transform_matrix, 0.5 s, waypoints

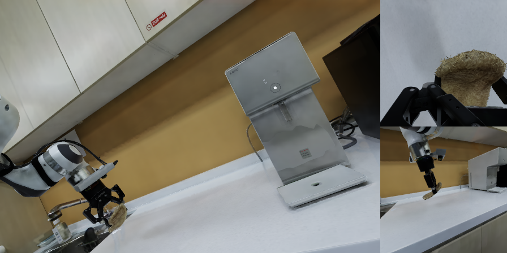R 538 314 123, 11 -25 -96, -93 32 -19, 65. Camera 43 -295 283, 93 37 3, 34 -83 -44
matrix: -0.352 -0.930 0.107 0.538 -0.915 0.318 -0.248 0.314 0.197 -0.185 -0.963 0.123; gripper: 0.065

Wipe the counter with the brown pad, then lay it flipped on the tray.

matrix: -0.261 -0.959 0.111 0.537 -0.902 0.201 -0.383 0.242 0.345 -0.200 -0.917 0.131; gripper: 0.025
